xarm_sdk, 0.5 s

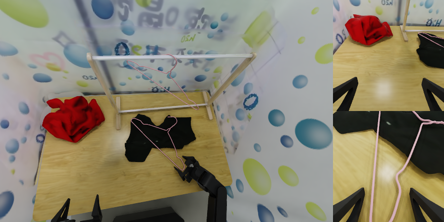R 644 -209 17, 58 53 -62, 68 -74 0, 71. L 550 221 134, 93 -2 -36, -1 -100 3, 100. Base. Camera 621 -15 794, 39 -18 -90, -12 -98 15
right.set_servo_cartesian([644.0, -208.7, 17.0, -180.0, -52.0, 42.5])
right.set_gripper_position(601)
left.set_servo_cartesian([549.8, 221.1, 133.9, 175.8, -68.7, 3.3])
left.set_gripper_position(847)
base.move(0.0, 0.0, 0.0)

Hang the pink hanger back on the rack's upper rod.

right.set_servo_cartesian([642.9, -208.8, 15.3, -180.0, -51.9, 42.4])
right.set_gripper_position(139)
left.set_servo_cartesian([549.8, 221.1, 133.9, 175.8, -68.7, 3.2])
left.set_gripper_position(842)
